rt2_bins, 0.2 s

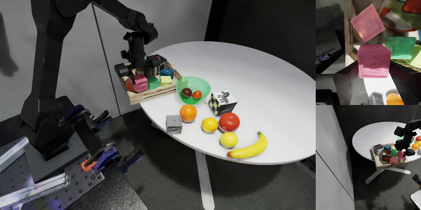R 388 100 96, 0 2 -100, 98 -19 0, 51. Camera 73 -383 501, 47 53 -70, 75 -66 0

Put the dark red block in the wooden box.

0 128 128 120 127 129 126 119
